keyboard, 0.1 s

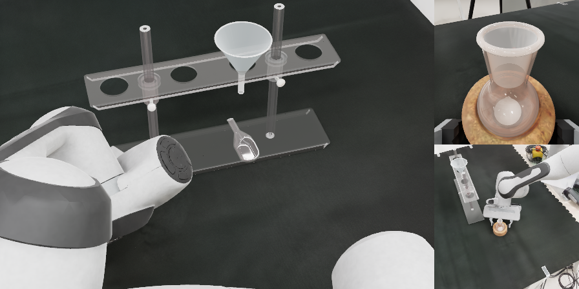R -242 875 665, -66 73 16, 23 0 97, 76. Camera 896, 0 72 69, 100 0 0

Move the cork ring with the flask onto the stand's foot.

> r1 s1 x11
